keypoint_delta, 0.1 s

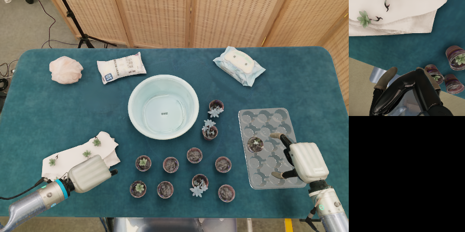R 291 703 149, -65 72 24, -4 -34 94, 102, tips -24 72 137, -34 160 141, -29 81 87, -42 78 75, -55 82 61. L -250 764 92, 12 96 -23, 88 0 48, 37, tips 29 90 118, 49 123 135, 46 76 89, 53 76 66, 69 76 56. Camera 859, -2 93 37, 100 2 0

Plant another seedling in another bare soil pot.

L463500506507501514500501496t500500500i500499500
